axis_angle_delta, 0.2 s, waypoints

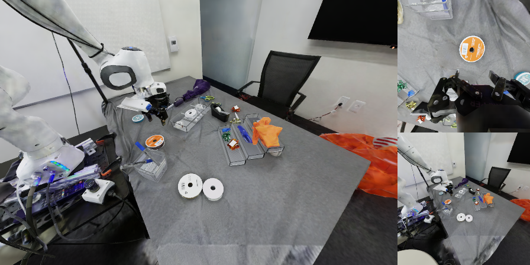R 433 -56 110, 1 0 -100, -47 88 0, 88. Camera 314 -653 535, 39 62 -67, 82 -58 -6

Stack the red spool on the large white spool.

position: 0.0 -0.1 -2.7; rotation: -0.80 0.57 0.20 0.3
